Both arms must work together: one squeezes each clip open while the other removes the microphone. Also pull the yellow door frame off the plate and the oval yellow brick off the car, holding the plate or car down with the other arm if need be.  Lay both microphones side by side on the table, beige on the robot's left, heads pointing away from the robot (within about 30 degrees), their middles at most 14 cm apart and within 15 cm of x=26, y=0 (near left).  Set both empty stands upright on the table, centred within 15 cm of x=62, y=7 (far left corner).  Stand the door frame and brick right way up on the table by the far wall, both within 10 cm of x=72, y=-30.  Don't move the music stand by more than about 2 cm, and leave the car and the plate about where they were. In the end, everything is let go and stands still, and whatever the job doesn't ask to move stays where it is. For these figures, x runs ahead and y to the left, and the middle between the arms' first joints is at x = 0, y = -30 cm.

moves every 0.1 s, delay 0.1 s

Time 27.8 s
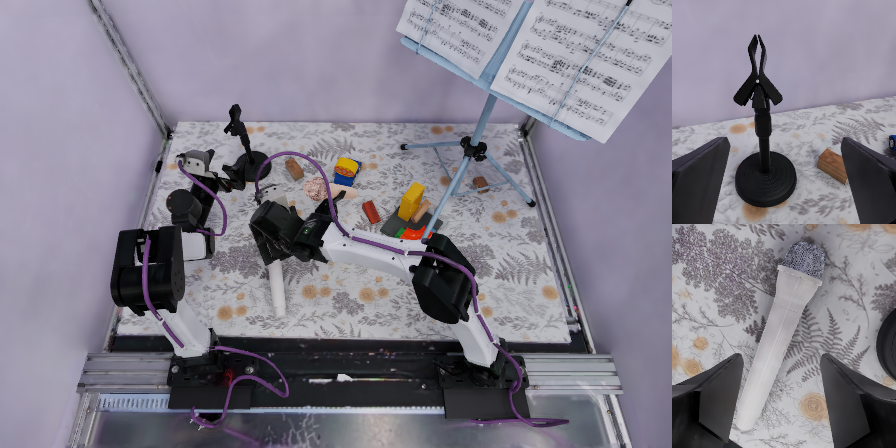C560 R466718361455574551582511556059 L435694411528479594596498471084

R546467461524452501500 L566526437493516504495
R544464470524452505506 L564524439494516504493
R543462477524451507506 L563527440493515503500
R541456496525452512506 L561529444492514503500
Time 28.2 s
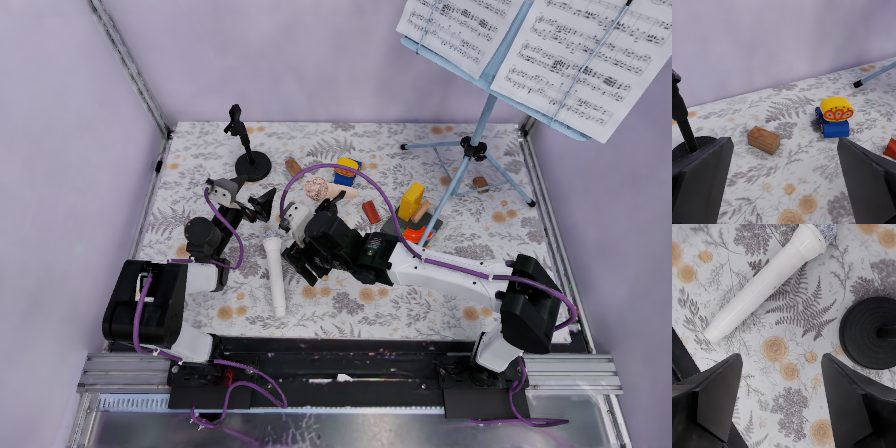C560 R484704348433563540550498587063 L457695391547480586588499452078

R539451505526452516500 L558530448491513503500
R532449517528453519500 L551528455492512504500
R526451522529454521500 L545526461492512504500
R515463530528456521500 L532526471493509505500
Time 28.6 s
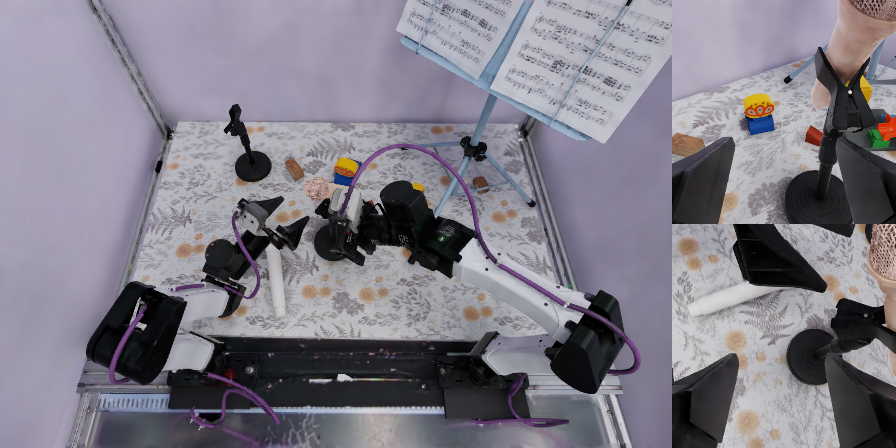C560 R500684355413541527520479596066 L478694374563479575576499436076

R507471536527458521500 L525525477493507505500
R496484539522461520500 L512526486493503505500
R491496541518465518500 L504527492493501505500
R490510535511475512500 L499528497494499506500
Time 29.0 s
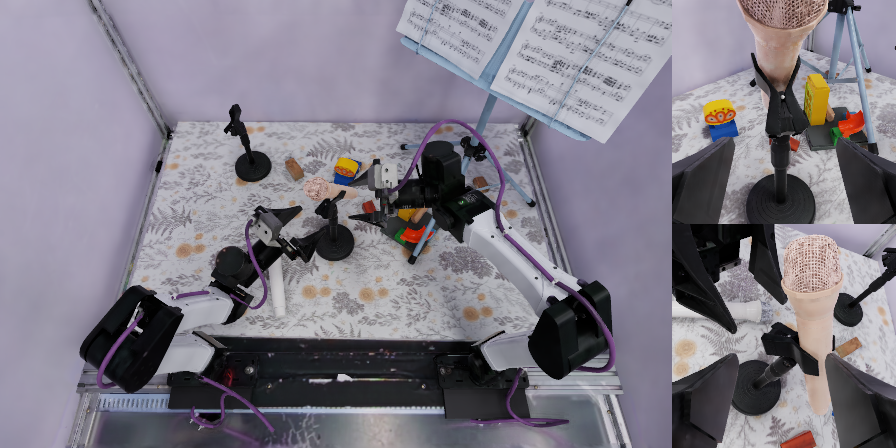C560 R506675369402520506497460592066 L486694368570479568570499428076

R493517531505484507500 L498528498493498506500
R495514519502490504500 L498528498493498506500
R497510511501494503500 L498528498493498506500
R498509507500495502500 L498525498494499505500
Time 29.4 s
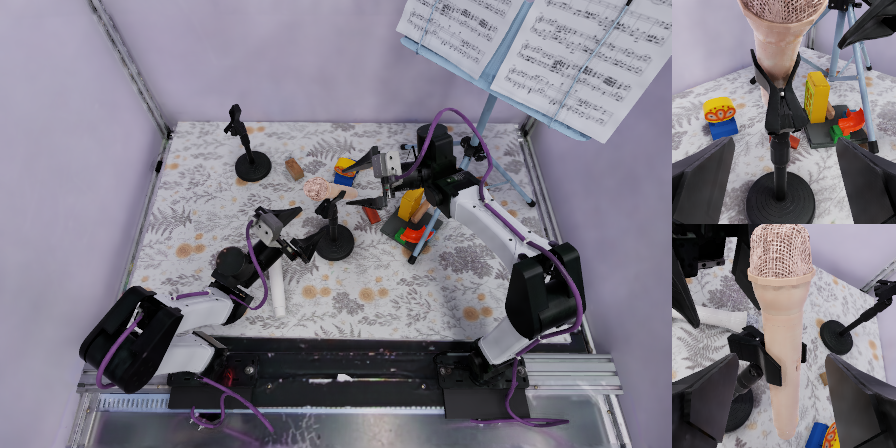C560 R504677377401514493488454588066 L486695368570481569570499429076

R498511506499496501500 L499518499496499504500
R499512506498497501500 L500510500
R499513506498497500500 L501504500
R499513506497498500500
